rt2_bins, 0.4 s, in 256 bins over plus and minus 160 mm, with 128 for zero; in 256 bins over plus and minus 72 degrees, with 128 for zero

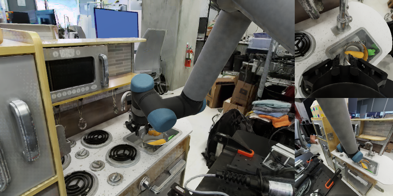R 687 -128 49, 28 -34 -90, -55 -82 13, 30. Camera 223 390 473, 60 -71 -36, -75 -66 4

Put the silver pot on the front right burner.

0 128 128 128 128 128 128 166
